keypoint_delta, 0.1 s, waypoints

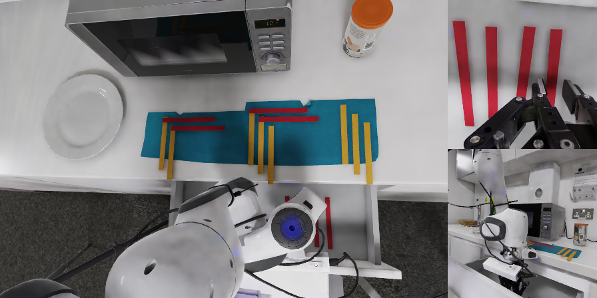R 5 882 -19, 0 100 0, -100 0 -4, 26. Camera 714, -19 96 22, 98 20 0

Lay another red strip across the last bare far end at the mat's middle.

R500508501496499498505500498
